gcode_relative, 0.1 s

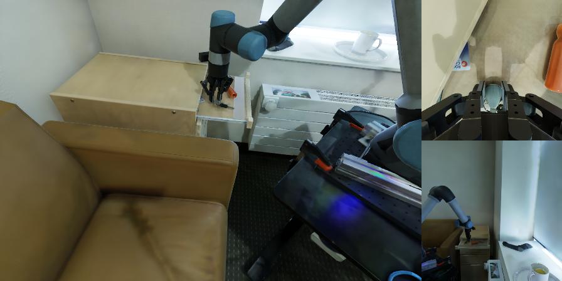R 591 106 -11, 0 1 -100, -34 -94 -1, 23. Camera 121 629 469, 47 -51 -72, -69 -72 6

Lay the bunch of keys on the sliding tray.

G91 G1 X0.0 Y0.0 Z0.0 A0.0 B0.0 C0.0 S0.2
